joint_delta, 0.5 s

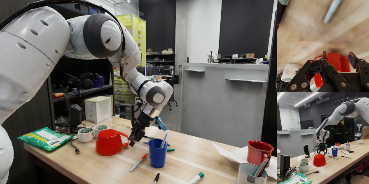R joints -4 38 1 -93 24 107 -146, 586 67 32, -35 42 -84, -76 -66 -1, 56. Camera -50 -390 437, 83 53 -19, 54 -84 0

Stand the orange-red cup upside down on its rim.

R505383496495436465559501
